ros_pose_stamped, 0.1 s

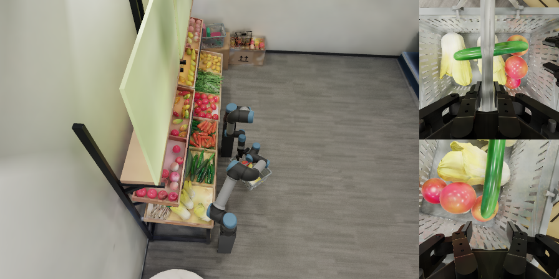R -120 -191 175, -1 29 -96, 60 77 23, 50. L -238 -105 276, 0 0 -100, 61 -79 0, 17. Camera 146 1296 2679, 2 -56 -83, -100 -5 1
right_pose: {position: {x: -0.1201, y: -0.1911, z: 0.1754}, orientation: {x: -0.312, y: -0.938, z: -0.139, w: 0.049}}
right_gripper: {position: 0.0498}
left_pose: {position: {x: -0.2376, y: -0.1052, z: 0.2760}, orientation: {x: 0.947, y: 0.322, z: 0.002, w: 0.000}}
left_gripper: {position: 0.0173}

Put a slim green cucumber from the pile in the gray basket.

right_pose: {position: {x: -0.0904, y: -0.2386, z: 0.2445}, orientation: {x: -0.201, y: -0.975, z: -0.085, w: 0.039}}
right_gripper: {position: 0.0500}
left_gripper: {position: 0.0003}
